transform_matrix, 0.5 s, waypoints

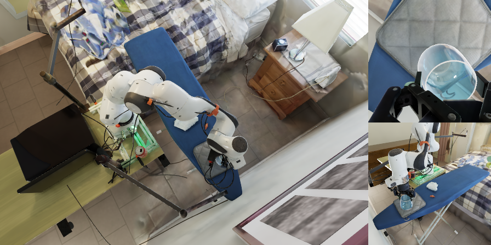R 368 -553 88, 1 0 -100, 78 63 0, 78. Camera 75 -565 1271, 17 25 -95, 84 -55 0
matrix: -0.632 0.775 0.005 0.368 0.775 0.632 0.001 -0.553 -0.003 0.004 -1.000 0.088; gripper: 0.078

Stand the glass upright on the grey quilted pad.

matrix: -0.634 0.773 0.001 0.369 0.773 0.634 -0.005 -0.552 -0.004 -0.002 -1.000 0.086; gripper: 0.087
